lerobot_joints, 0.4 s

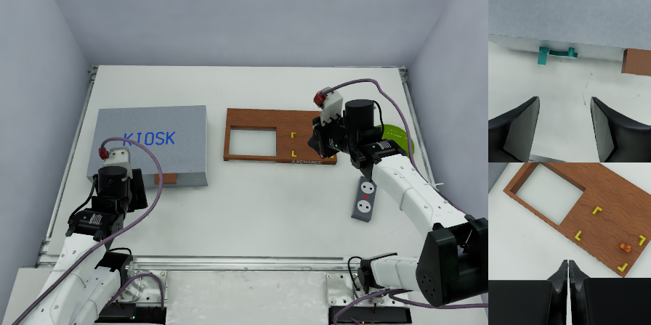R joints 15 74 51 -15 -19 -8, 340 -167 193, 64 50 -59, 57 -82 -8, 0. L joints -8 37 22 -28 -15 -10, 216 316 116, 73 17 -66, 18 -98 -5, 56. Camera -166 6 976, 49 0 -87, 1 -100 0
{"right_j1.pos": 14.6, "right_j2.pos": 73.6, "right_j3.pos": 51.0, "right_j4.pos": -14.8, "right_j5.pos": -18.6, "right_j6.pos": -8.4, "right_grip.pos": 0, "left_j1.pos": -7.8, "left_j2.pos": 36.6, "left_j3.pos": 21.7, "left_j4.pos": -28.3, "left_j5.pos": -15.0, "left_j6.pos": -10.2, "left_grip.pos": 64}

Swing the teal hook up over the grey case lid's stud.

{"right_j1.pos": 14.6, "right_j2.pos": 73.6, "right_j3.pos": 51.0, "right_j4.pos": -14.8, "right_j5.pos": -18.6, "right_j6.pos": -8.4, "right_grip.pos": 0, "left_j1.pos": 9.7, "left_j2.pos": 46.4, "left_j3.pos": 22.1, "left_j4.pos": -23.2, "left_j5.pos": 1.0, "left_j6.pos": 7.4, "left_grip.pos": 44}
